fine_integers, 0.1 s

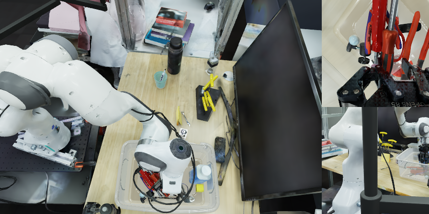R 538 -228 50, -15 -14 -98, 71 67 -21, 46. Camera 530 -382 977, -1 50 -86, 100 1 0
53842,-22794,5024,-12083,-27908,2936,4560

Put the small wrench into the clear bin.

53541,-22613,5636,-12009,-27972,2844,4512
